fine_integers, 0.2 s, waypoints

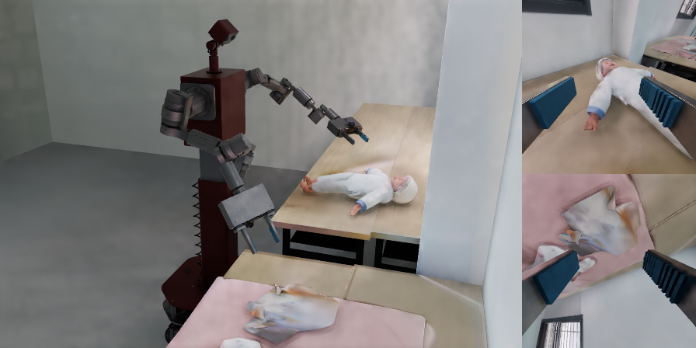R 437 -677 181, 56 -25 -79, 61 77 19, 74. L 539 396 212, 71 -62 -33, -66 -75 0, 74. Base. Camera 871 -1945 888, -31 89 -34, 94 33 0
43681,-67671,18098,8845,23134,-474,7375,53937,39560,21227,21285,-8009,15199,7400,0,0,0

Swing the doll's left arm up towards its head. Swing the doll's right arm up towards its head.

43679,-67666,18091,8847,23135,-474,7400,53941,39560,21238,21291,-7981,15173,7400,24,977,0
